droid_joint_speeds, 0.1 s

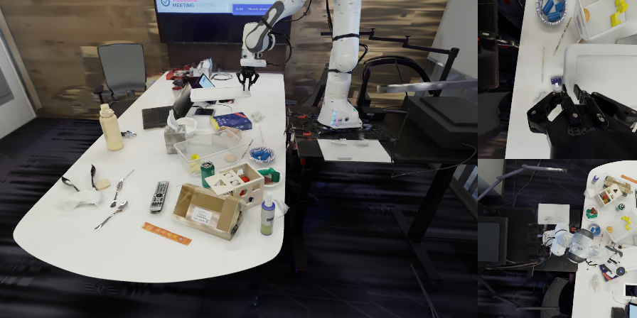R joints -9 7 -16 -139 12 148 43, 458 -197 292, 7 8 -99, 98 19 8, 25. Camera 416 1377 838, 5 -83 -55, -100 -5 0

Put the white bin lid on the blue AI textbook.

[-0.37, 0.55, 0.10, 0.14, 0.59, 0.37, -0.62, 1.00]
